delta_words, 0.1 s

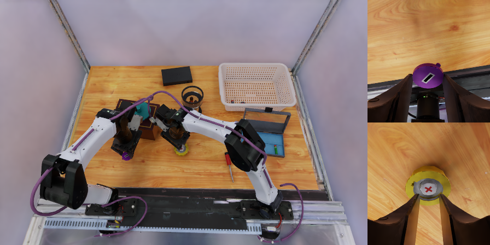R -32 925 427, -17 98 14, 60 -1 80, 27. L -245 875 369, 2 100 8, 96 1 -28, 41. Camera 976, -1 86 50, 100 2 0

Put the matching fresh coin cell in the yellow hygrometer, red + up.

R left 1 up 7 tipaway 1 tipleft 1 close 1 L right 0 tipaway 0 close 41
